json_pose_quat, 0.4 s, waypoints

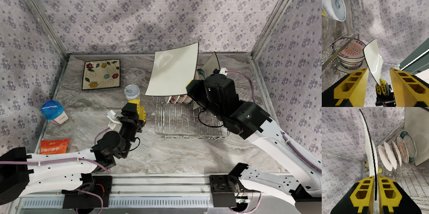R 282 -112 312, 81 36 -47, -14 -66 -74, 5. L 242 79 250, 95 -31 8, 0 26 97, 41. Camera -111 -4 852, 50 0 -87, -1 -100 -1
{"right": {"position": [0.282, -0.112, 0.312], "rotation": [0.333, -0.822, 0.244, -0.392], "gripper": 0.005}, "left": {"position": [0.242, 0.079, 0.250], "rotation": [0.645, 0.495, 0.464, 0.353], "gripper": 0.041}}

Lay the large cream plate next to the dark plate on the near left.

{"right": {"position": [0.288, -0.064, 0.320], "rotation": [0.435, -0.761, 0.272, -0.398], "gripper": 0.000}, "left": {"position": [0.242, 0.079, 0.248], "rotation": [0.641, 0.499, 0.464, 0.354], "gripper": 0.042}}
